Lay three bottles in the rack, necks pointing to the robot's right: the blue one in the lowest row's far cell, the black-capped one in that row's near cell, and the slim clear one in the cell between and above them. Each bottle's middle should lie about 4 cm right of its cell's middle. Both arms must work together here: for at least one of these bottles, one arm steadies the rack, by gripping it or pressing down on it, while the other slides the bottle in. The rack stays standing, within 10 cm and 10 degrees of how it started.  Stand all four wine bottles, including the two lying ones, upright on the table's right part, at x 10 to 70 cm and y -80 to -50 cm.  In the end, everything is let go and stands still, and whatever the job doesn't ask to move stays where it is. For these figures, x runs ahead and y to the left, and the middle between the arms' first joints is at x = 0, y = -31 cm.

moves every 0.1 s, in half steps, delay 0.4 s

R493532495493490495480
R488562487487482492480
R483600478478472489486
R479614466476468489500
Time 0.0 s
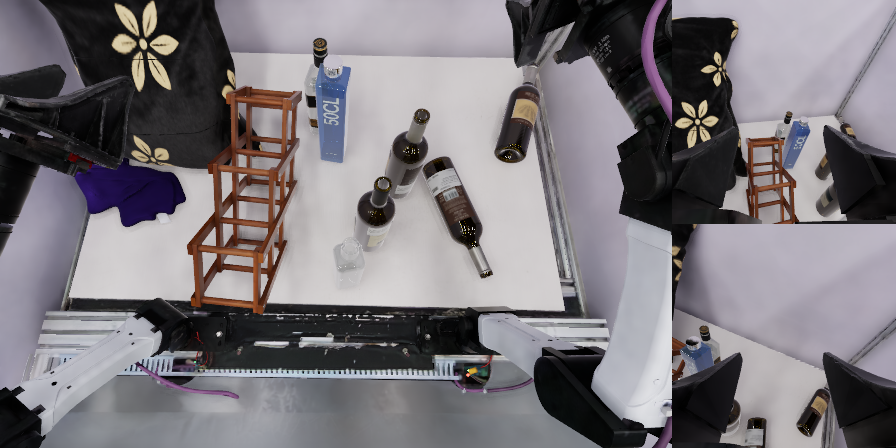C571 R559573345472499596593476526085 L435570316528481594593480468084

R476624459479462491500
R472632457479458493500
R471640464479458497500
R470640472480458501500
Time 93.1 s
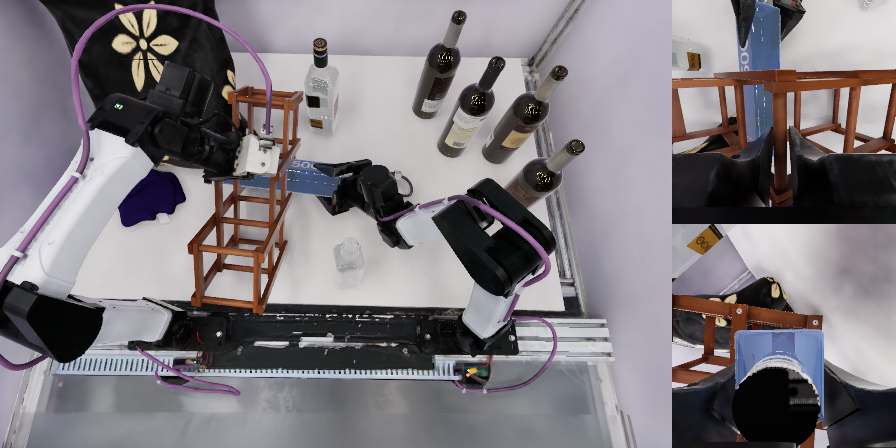C571 R488692344439545565490577437060 L464654334560579512487524404012

R481502509506498501490
R483502506506498501490
R483502506506500501490
R483502506506500501490
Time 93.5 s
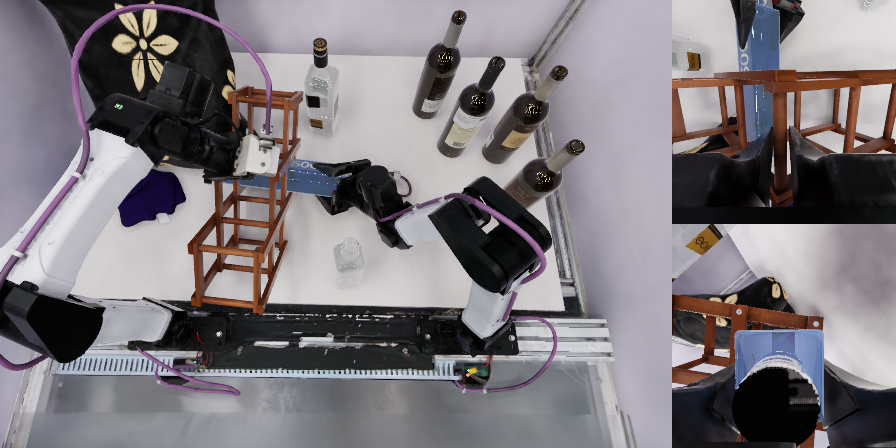C571 R487692344438544565490578438060 L464654334560579512487524404012

R483502506506498501490
R487502506
R493502505
hold
hold
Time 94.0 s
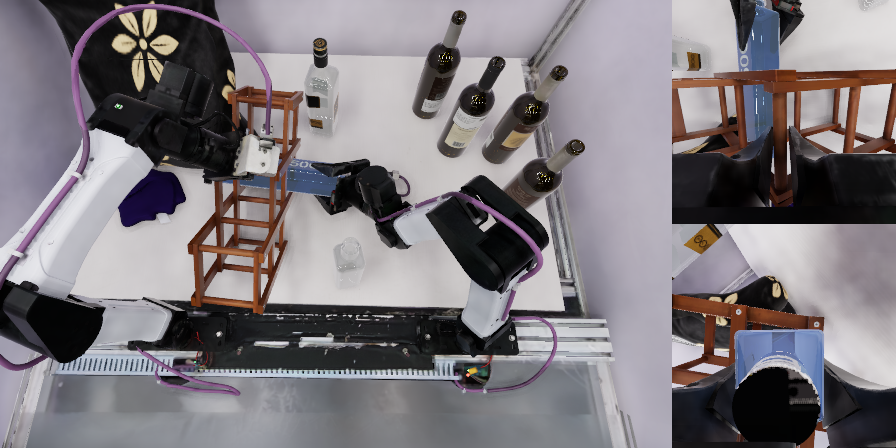C571 R486693344438543565489578438060 L464654334560579512487524404012

hold
R502502502
R502502502
R504502501
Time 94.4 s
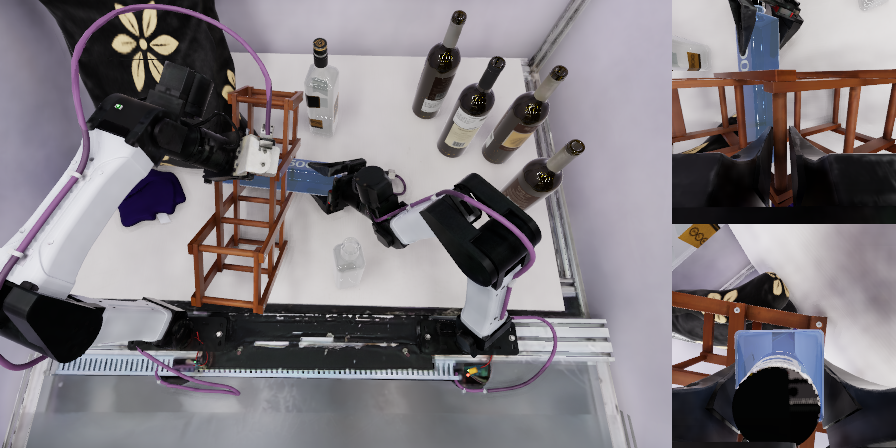C571 R484693345436542565489579439060 L464654334560579512487524404012

R504502501
R502502502
R502502502
R504502501
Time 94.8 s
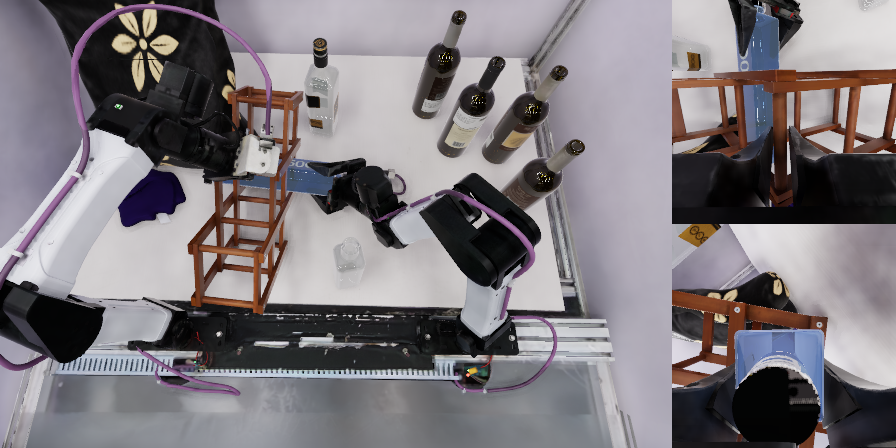C571 R484692345437541565490579440060 L464654334560579512487524404012

R504502501
R504502501
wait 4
R502502502500502498526
R502502500500502498526
R502502500500502498524
R504510497
R508516497495502495500
R508516497493502495500
R508516497493502495500
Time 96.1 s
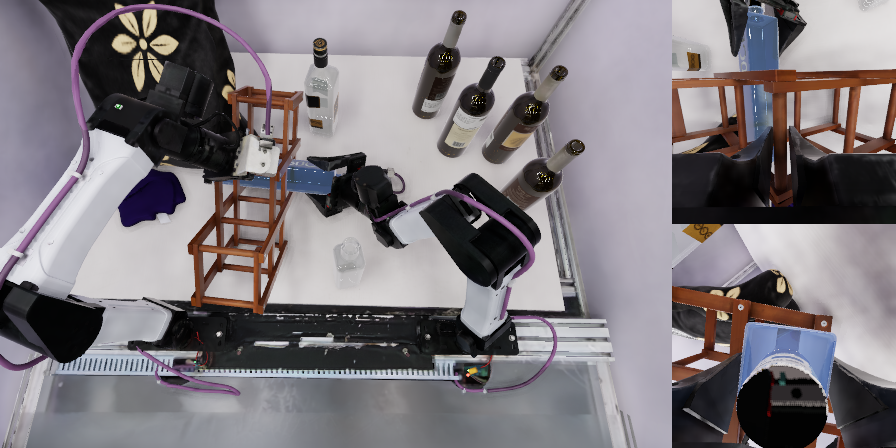C571 R484691345436539566489580441083 L464654334560579512487524404012

R527520474491500491500
R548522451486500488500
R562510433488498487500
R565494431492498489500
R559490431496492486500
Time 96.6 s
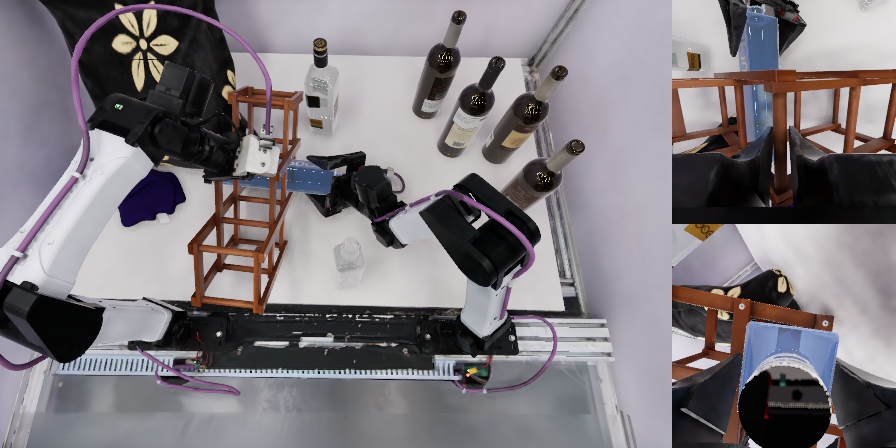C571 R484691345436540566489580441084 L464654334560579512487524404012

R559502429498488482500
R562508423506474467481
R565512414512460454481
R564492410529446446486
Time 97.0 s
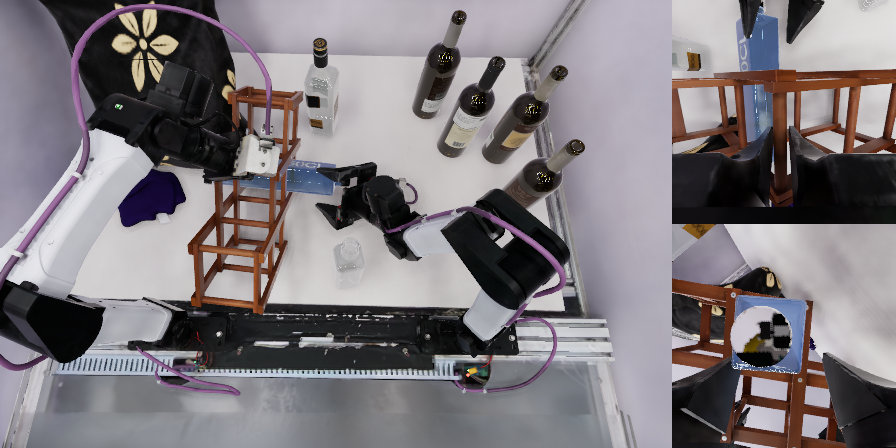C571 R491690336438544564493578438084 L464654334560579512487524404012

R566476406541436442500
R562472407548432441500
R560476409550430441500
R555486412550430441500
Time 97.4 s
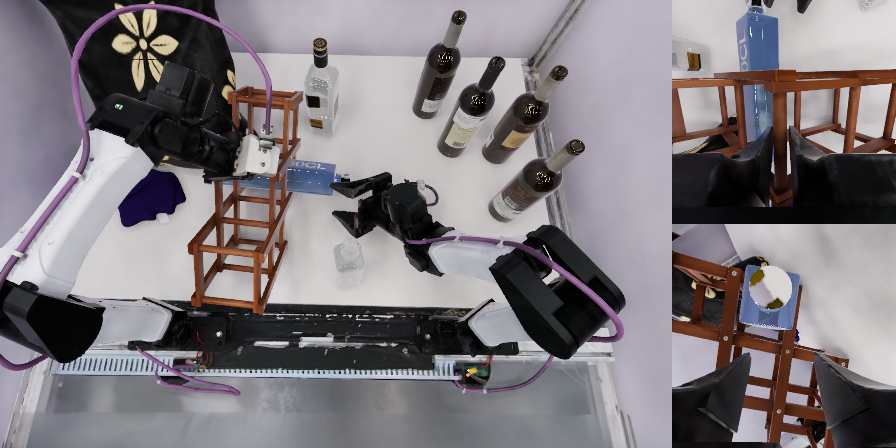C571 R499685327437547562508583445066 L464654334560579512487524404012

R549484415553430442500
R544470419557432446500
R540462420562432451500
R538460422564432453500
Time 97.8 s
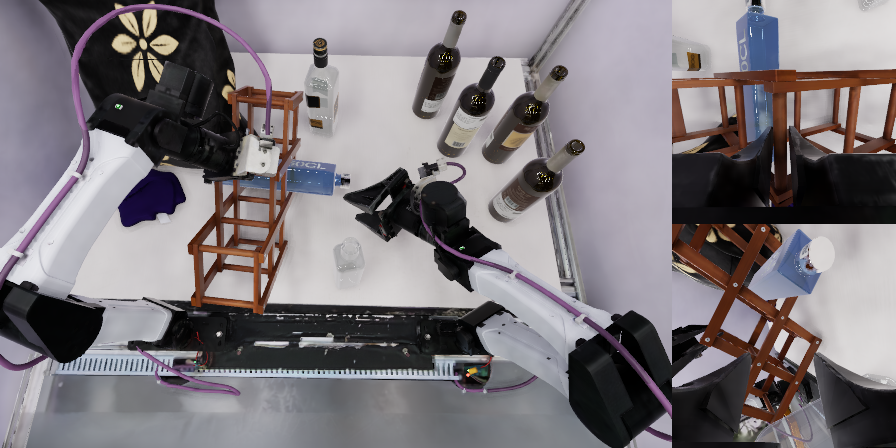C571 R509674318432544558538590477066 L464654334560579512487524404012

R534464425564432455500
R528464426565432457500
R522462424565432459500
R514460421568432463500
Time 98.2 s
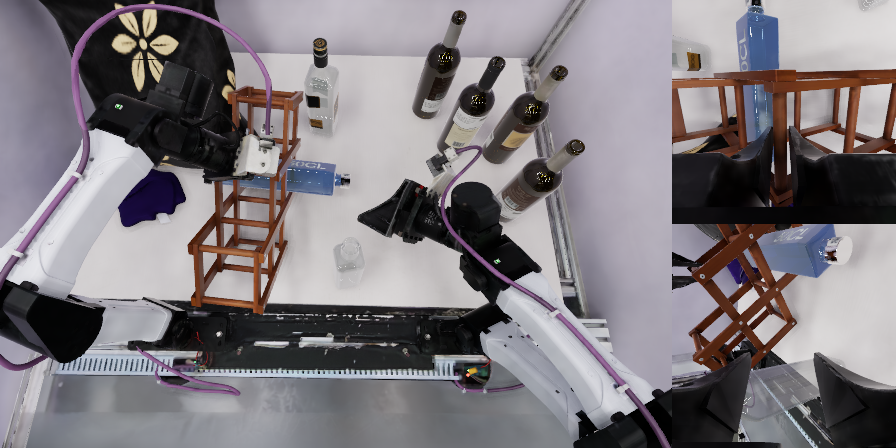C571 R517666309426542553559579519066 L464654334560579512487524404012

R506460423568430466500
R496462430567432473500
R487464437563432475500
R477472451556440480500
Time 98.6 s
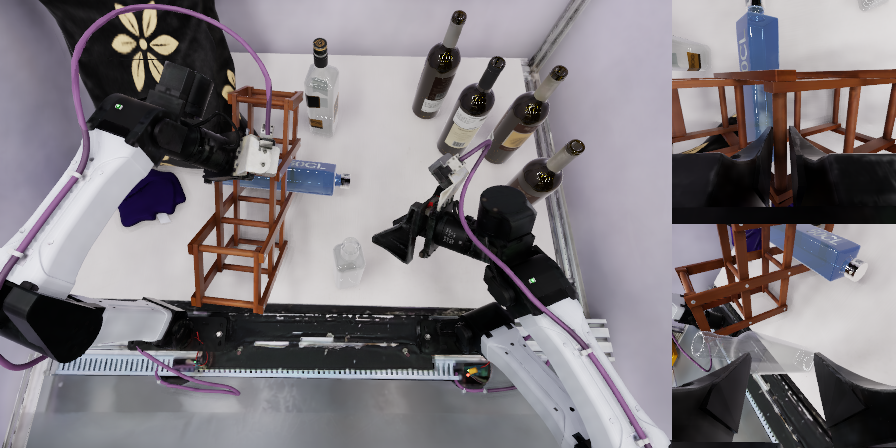C571 R523657301420539545560552561066 L464654334560579512487524404012

R471478466546450482500
R472492474529464488500
R475500479511474494500
R485508492501486496500
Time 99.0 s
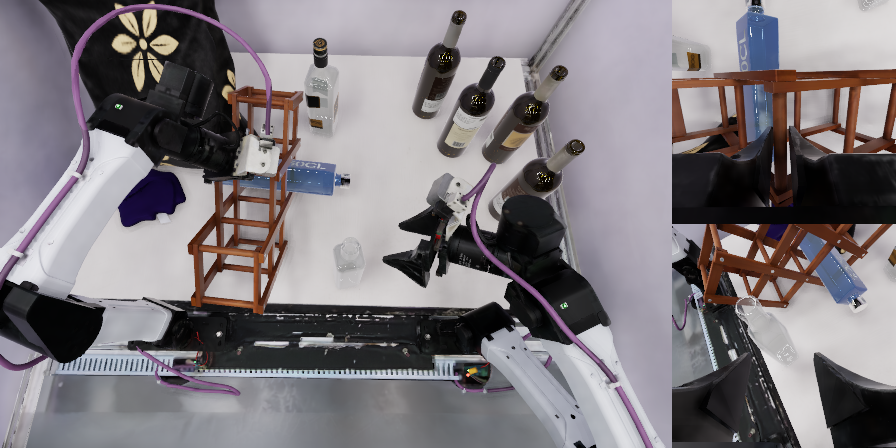C571 R523647294413535535543517589066 L464654334560579512487524404012

R492508499497494496500
R494508503495496497500
R494508501496496499500
R494508503494496499500
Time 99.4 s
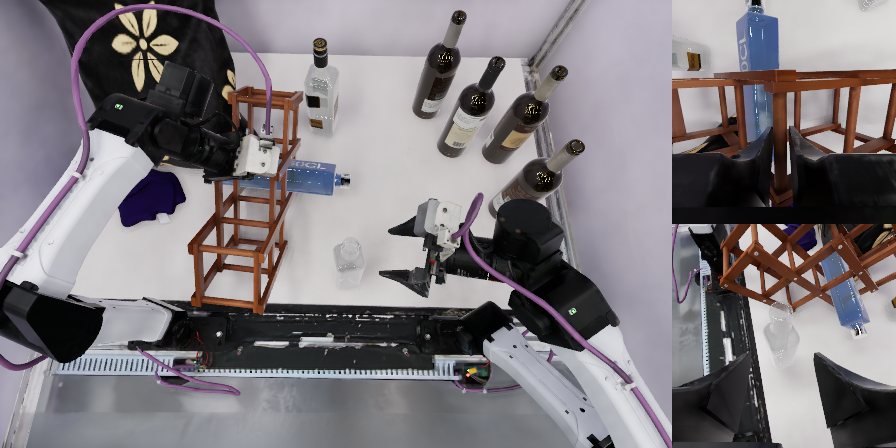C571 R520644290409534525526499597066 L464654334560579512487524404012

R494508503494496499500
R494506501494496499500
R496502499
R497498496
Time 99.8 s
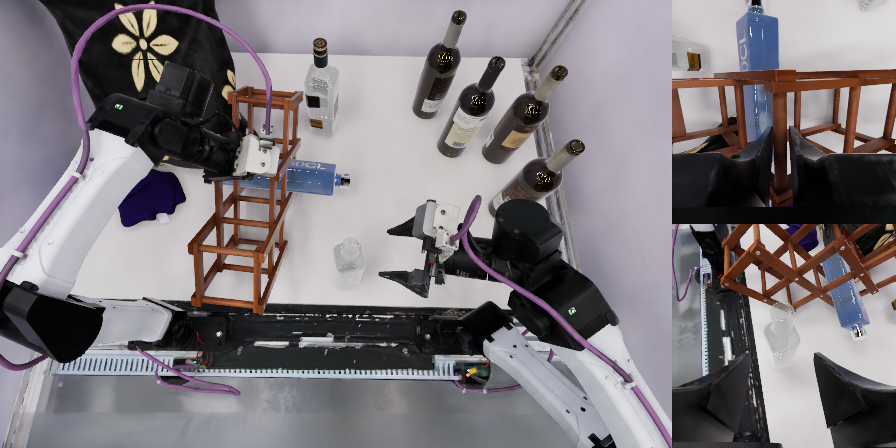C571 R519644290409534524525498597066 L464654334560579512487524404012

R499496496
R499496496
R502496498
hold
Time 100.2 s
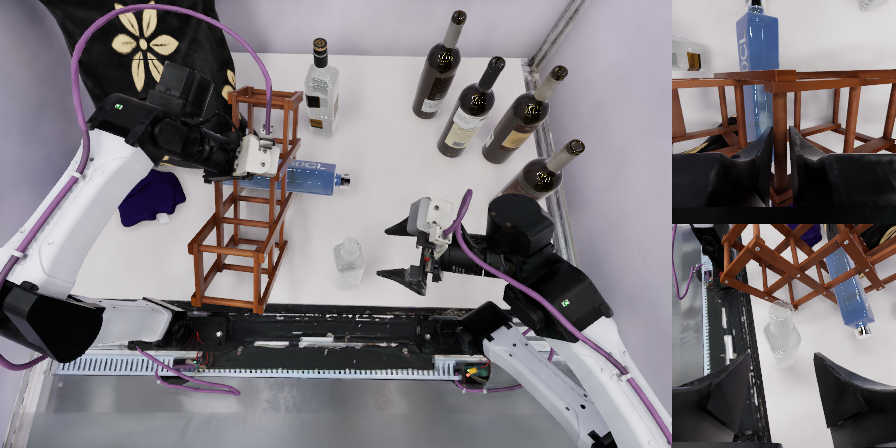C571 R519646290409536522524501597066 L464654334560579512487524404012

hold
hold
hold
hold
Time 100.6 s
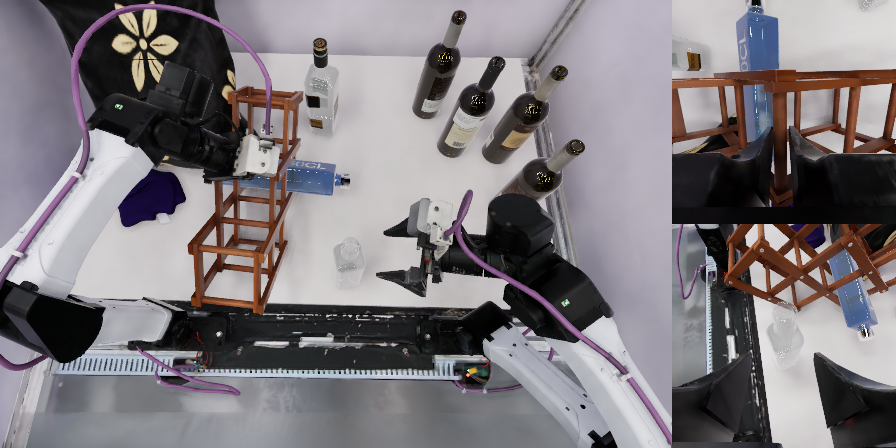C571 R518645289409536520522501597066 L464654334560579512487524404012

R480504515502506502500
R458506532503510504500
R436512537503510506500
R423526539499510504500
R428540538496512503500
R436538533496512501500
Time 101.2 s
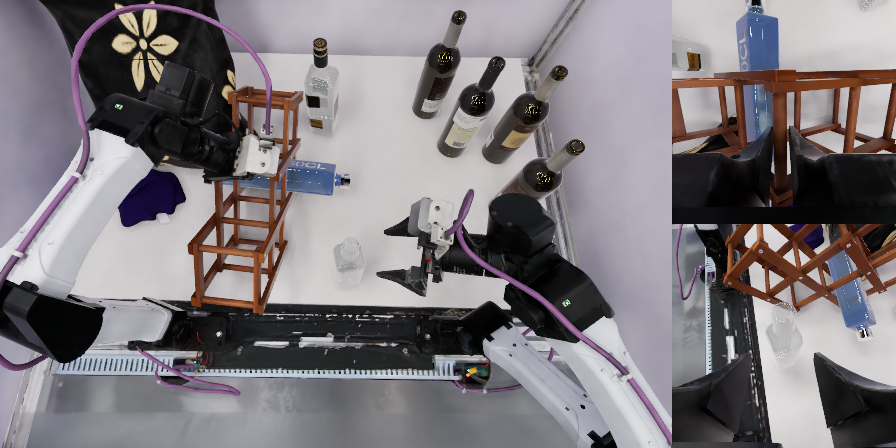C571 R518645290409535521523500597066 L464654334560579512487524404012

R451530525498508500500
R462524515498504500500
R475516511
R485514508
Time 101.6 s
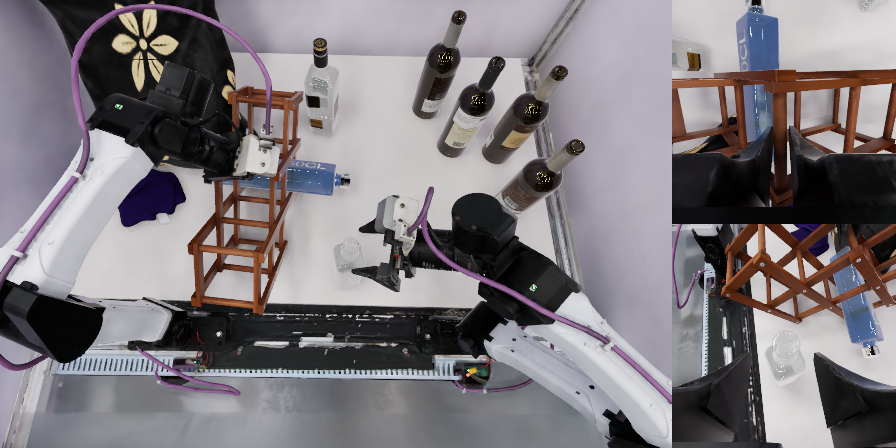C571 R507649292409536519520501598066 L464654334560579512487524404012

R491512507
R493514505
R495516505
R495516505
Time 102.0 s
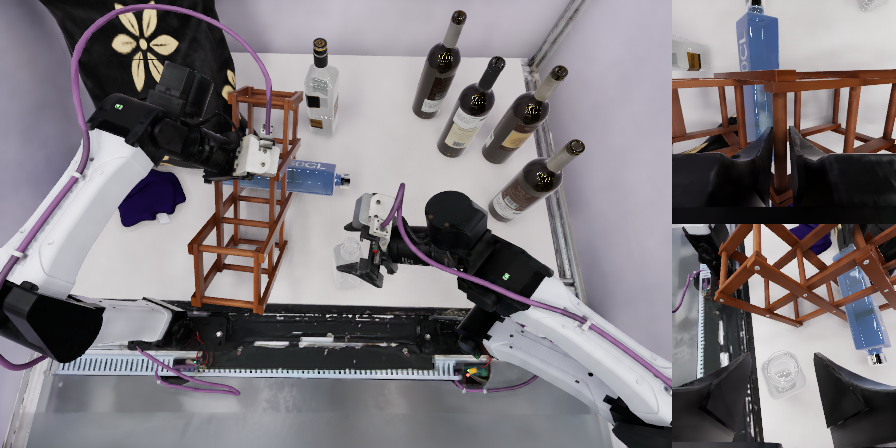C571 R502651294409537519520501598066 L464654334560579512487524404012

R496510503
R498504502
R500500500500502500460
R500500500500500500460
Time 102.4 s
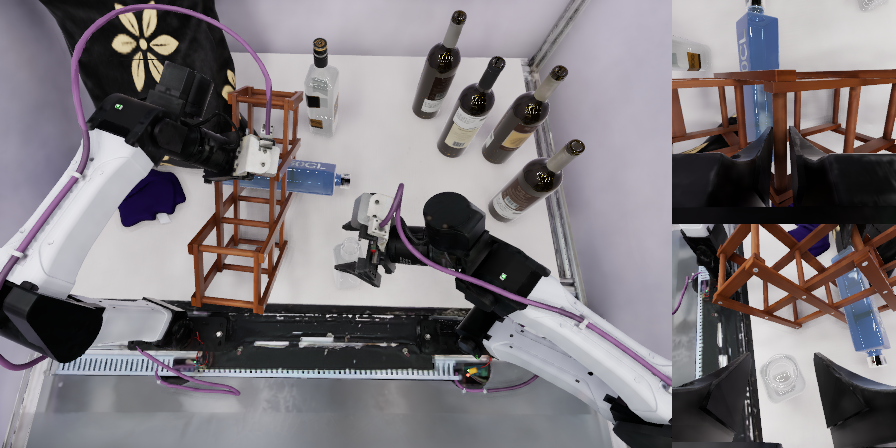C571 R502652294409537519521501598066 L464654334560579512487524404012

R502500500500500500460
R502500498500500500472
R502500498500500500472
R502500498500500500472
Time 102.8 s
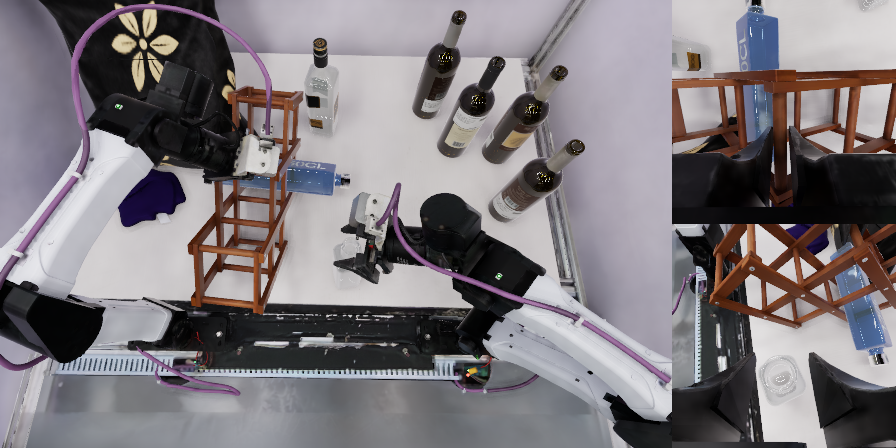C571 R501653294409537521523502597042 L464654334560579512487524404012

R508482501497502496490
R512464502495506493490
R520440515493512491490
R526416527495520493490
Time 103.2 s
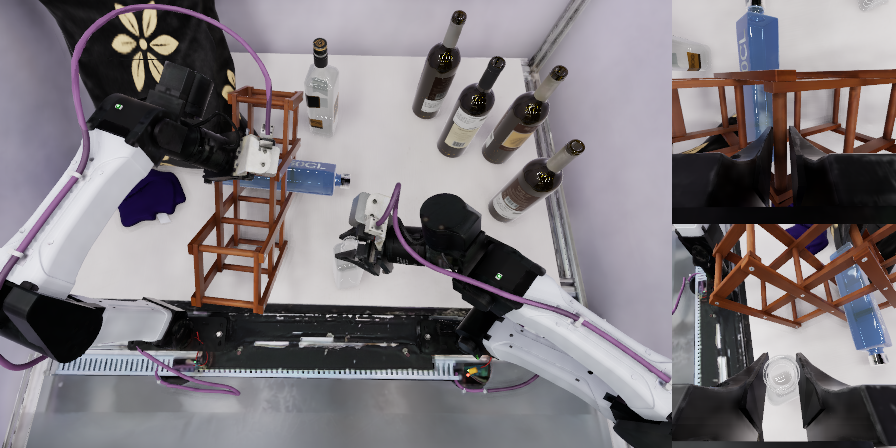C571 R501653294409537521523502597029 L464654334560579512487524404012

R541390561502536502490
R555374589509550507490
R570378614514562510490
R578388625515568510490
R584402630517568510490
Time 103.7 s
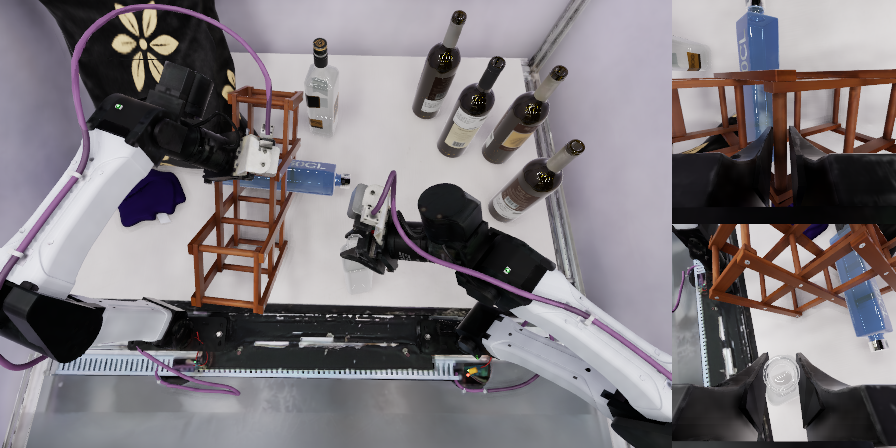C571 R504650295414545523528506596029 L464654334560579512487524404012

R587404632519570509490
R593406637522570511490
R596406638524570513490
R602408643528570514490
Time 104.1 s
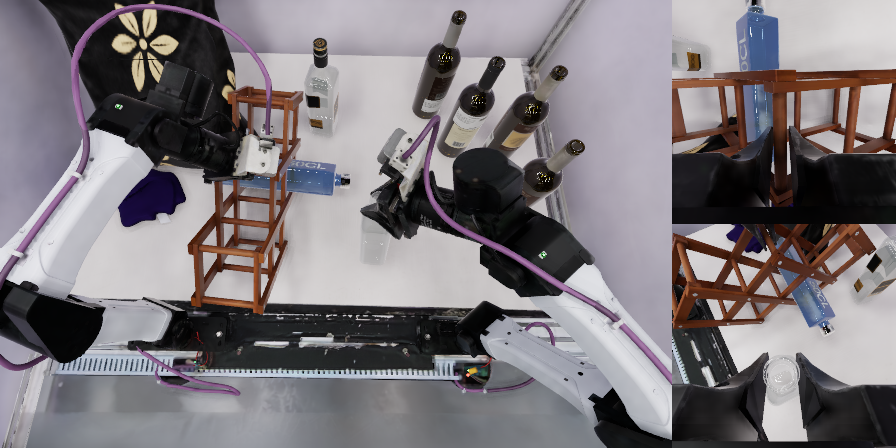C571 R515638311424544548555503583029 L464654334560579512487524404012

R605406651532570516490
R608422653534566514490
R608438653534564514490
R591456631534550512490
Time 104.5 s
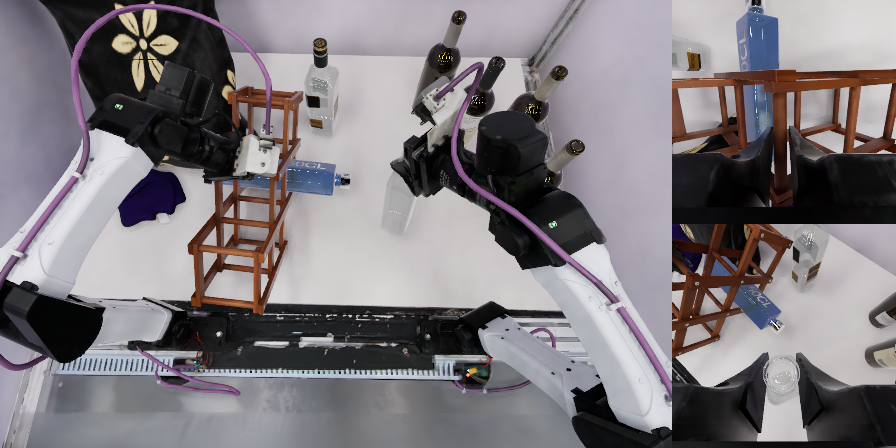C571 R529635329446546571580502559029 L464654334560579512487524404012

R571470609534540512490
R538482570534522510490
R514492541531508506490
R501494522525502505490
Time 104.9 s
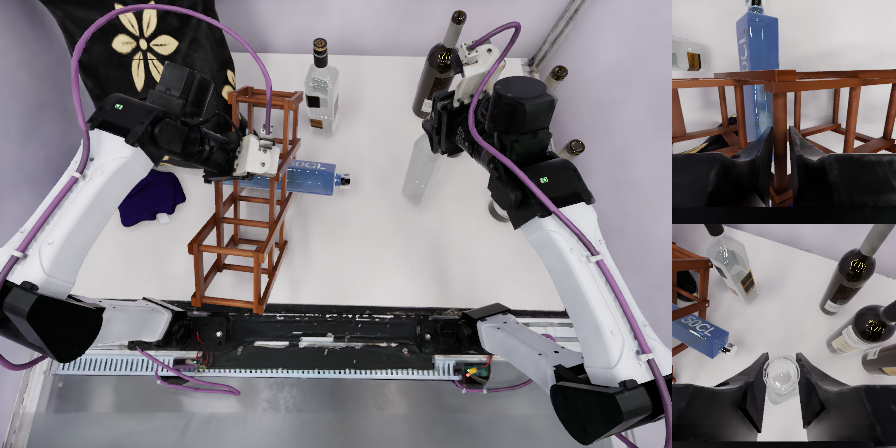C571 R545638348473546585595501530029 L464654334560579512487524404012

R498490516521500503490
R498464518523500503490
R499444522527500504490
R501438522525500505490
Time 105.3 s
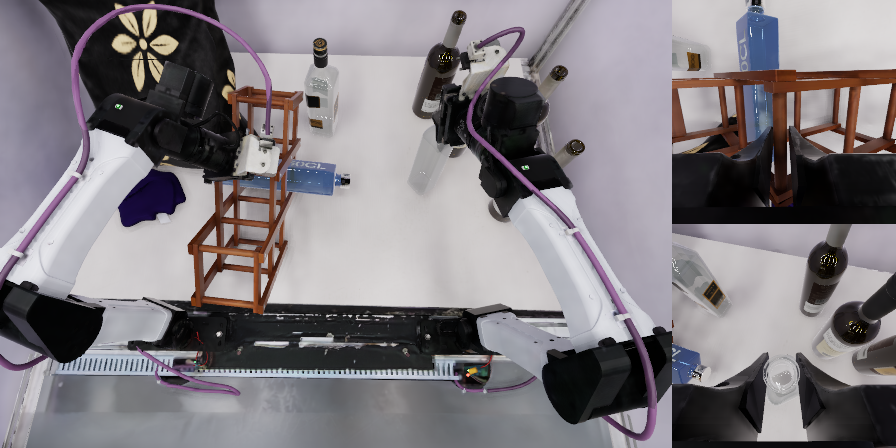C571 R551648355482544588598502519029 L464654334560579512487524404012

R501438520525500505490
R501440520523500503490
R500440518523500503490
R500442518523500503490
